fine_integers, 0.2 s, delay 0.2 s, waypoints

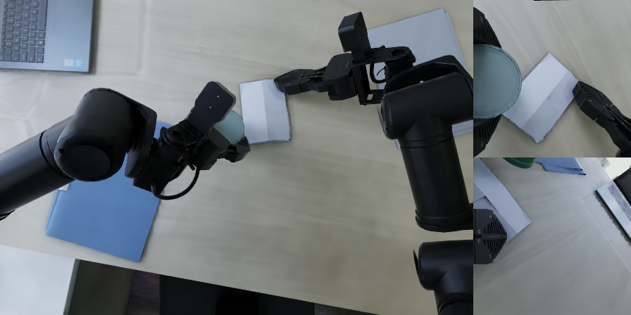R 511 -106 28, 10 76 -65, 79 -45 -40, 0. L 400 19 73, 32 -27 -91, -66 -75 0, 83. Camera 302 -4 718, 5 0 -100, 0 -100 0
51137,-10603,2775,-21243,-9947,-5924,0,40011,1875,7256,27438,-10291,6039,8315

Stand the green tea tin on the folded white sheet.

51150,-10601,2785,-21310,-9929,-5818,0,42867,-2519,7247,27723,-9548,6125,6776
